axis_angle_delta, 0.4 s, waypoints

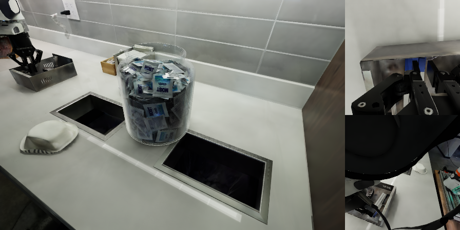R 490 450 48, -7 1 -100, 100 0 -7, 18. Camera 224 -541 395, 66 43 -61, 56 -83 3

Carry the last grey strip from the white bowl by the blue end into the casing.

position: -0.7 -0.3 11.4; rotation: -0.08 -0.99 0.12 2.3; gripper: 2.2
